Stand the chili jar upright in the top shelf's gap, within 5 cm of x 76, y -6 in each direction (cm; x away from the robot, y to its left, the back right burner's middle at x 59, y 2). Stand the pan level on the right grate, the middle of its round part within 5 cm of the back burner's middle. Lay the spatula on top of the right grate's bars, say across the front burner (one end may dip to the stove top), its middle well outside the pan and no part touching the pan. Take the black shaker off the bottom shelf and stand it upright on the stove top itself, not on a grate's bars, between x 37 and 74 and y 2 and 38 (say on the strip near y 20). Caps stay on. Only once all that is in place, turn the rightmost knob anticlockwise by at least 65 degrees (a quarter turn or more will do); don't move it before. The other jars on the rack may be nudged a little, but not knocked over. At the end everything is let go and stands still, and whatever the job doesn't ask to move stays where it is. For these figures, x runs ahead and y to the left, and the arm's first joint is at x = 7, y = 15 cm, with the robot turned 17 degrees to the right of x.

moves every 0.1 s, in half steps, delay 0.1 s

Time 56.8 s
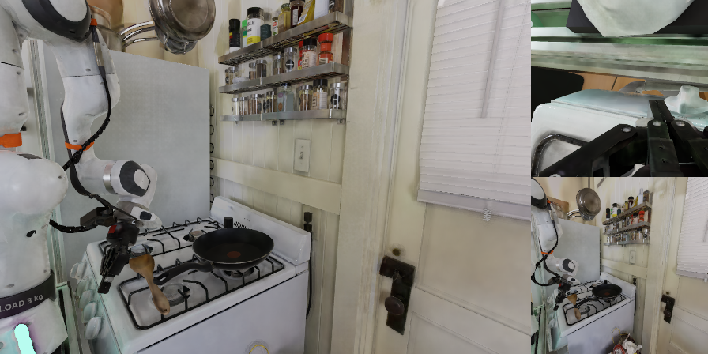C510 R403603396496577436428542555000e390447383

hold
hold
hold
hold
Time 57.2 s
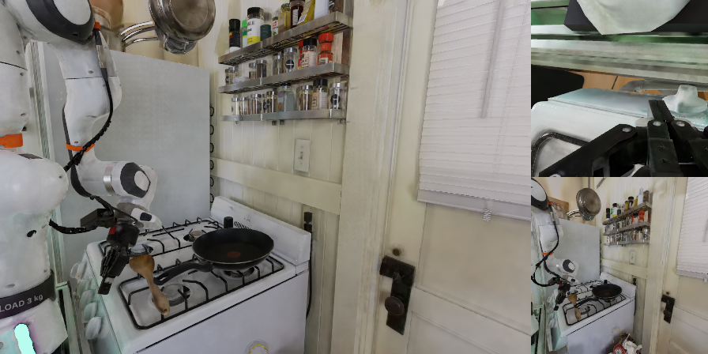C510 R403603397496576435427542555000e390447384

hold
R495514485506500499500
R492532470509500498500
R489544455511498496500
R489552445509496496500
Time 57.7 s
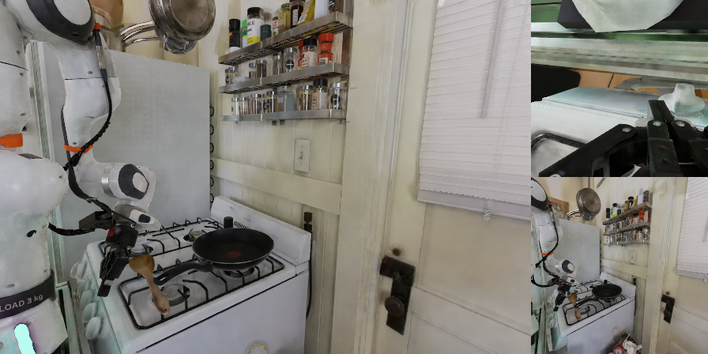C510 R402607395496579438428540556000e391448385

R489548451507496497500
R489544461
R491542472
R494542478
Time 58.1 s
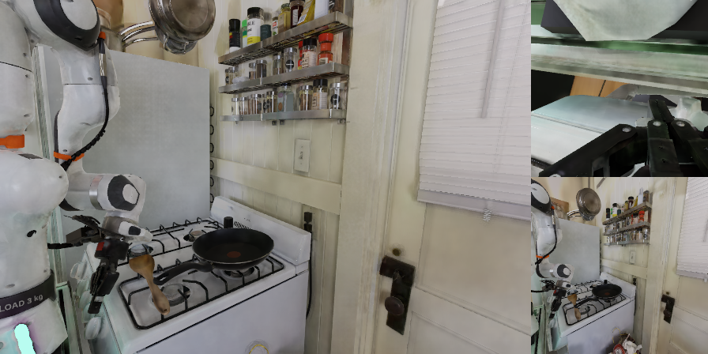C510 R400613390498581441428539557000e392449389

R495538487
R495534493
R493522505
R491512516
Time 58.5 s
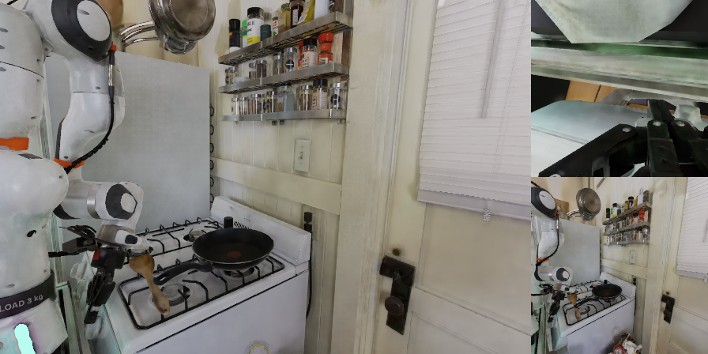C510 R398618389497581441428539557000e393452395

R485506525
R478502528
R473500531
R471500533
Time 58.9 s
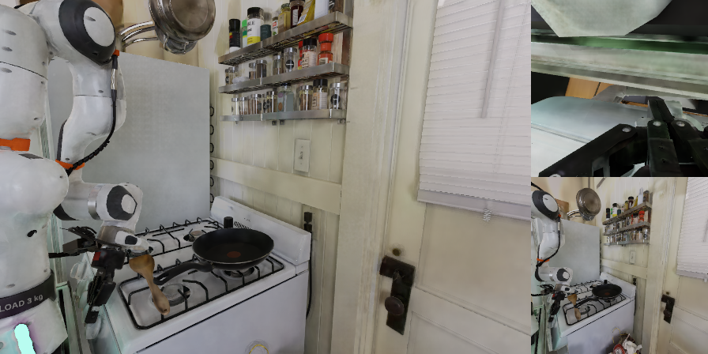C510 R397619392498581441428539557000e393453398

R471504531
R470508527
R472514517
R474520509
